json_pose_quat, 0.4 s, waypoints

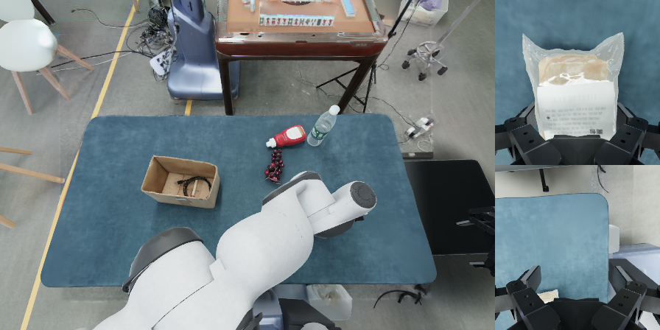R 321 -562 299, -3 0 -100, -100 0 3, 85. L 408 -282 31, -1 2 -100, -98 -21 1, 85. Camera 257 -14 874, 38 2 -92, 6 -100 1
{"right": {"position": [0.321, -0.562, 0.299], "rotation": [0.012, 0.705, -0.709, -0.012], "gripper": 0.085}, "left": {"position": [0.408, -0.282, 0.031], "rotation": [0.002, -0.779, 0.627, 0.011], "gripper": 0.085}}

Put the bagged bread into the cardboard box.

{"left": {"position": [0.414, -0.287, 0.025], "rotation": [0.003, -0.784, 0.621, -0.001]}}
